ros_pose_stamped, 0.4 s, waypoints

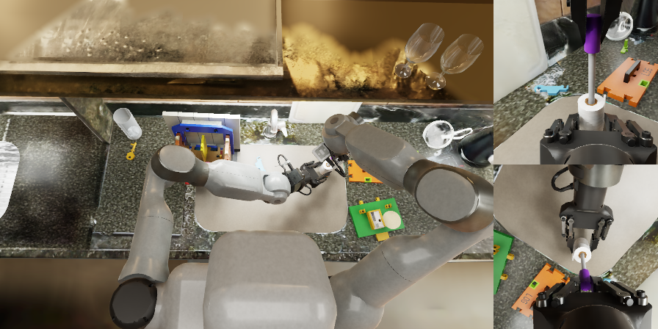R 460 -314 155, 16 -21 -96, 79 61 0, 17. L 460 -317 33, 46 -74 -49, -85 -52 0, 39. Camera 50 -5 1217, 33 -1 -94, 1 -100 1
right_pose: {position: {x: 0.4603, y: -0.3135, z: 0.1552}, orientation: {x: 0.438, y: 0.889, z: -0.060, w: 0.120}}
right_gripper: {position: 0.0169}
left_pose: {position: {x: 0.4602, y: -0.3168, z: 0.0329}, orientation: {x: 0.754, y: -0.423, z: 0.439, w: 0.245}}
left_gripper: {position: 0.0387}

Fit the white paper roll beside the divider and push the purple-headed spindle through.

right_pose: {position: {x: 0.4610, y: -0.3130, z: 0.1755}, orientation: {x: 0.438, y: 0.889, z: -0.060, w: 0.121}}
right_gripper: {position: 0.0038}
left_pose: {position: {x: 0.4610, y: -0.3168, z: 0.0350}, orientation: {x: 0.755, y: -0.422, z: 0.439, w: 0.244}}
left_gripper: {position: 0.0229}
